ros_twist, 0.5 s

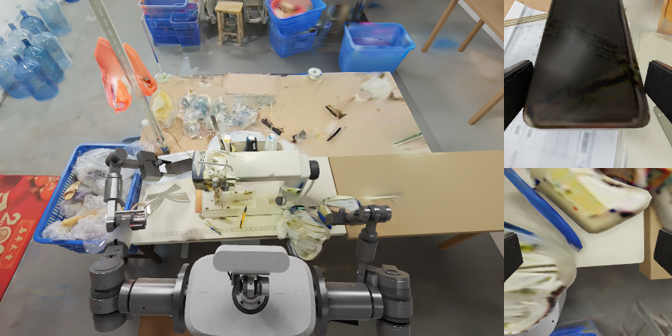R 392 -422 80, 25 2 -97, 2 -100 -2, 94. L 688 459 75, 33 -63 -70, -90 -42 -5, 78. Camera -85 3 1316, 54 0 -84, 2 -100 1

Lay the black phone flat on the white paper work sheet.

right_twist: {linear: {x: 0.000, y: 0.000, z: 0.000}, angular: {x: 0.00, y: 0.00, z: 0.00}}
right_gripper: {position: 0.094}
left_twist: {linear: {x: 0.021, y: 0.064, z: -0.034}, angular: {x: -0.12, y: 0.01, z: 0.55}}
left_gripper: {position: 0.060}
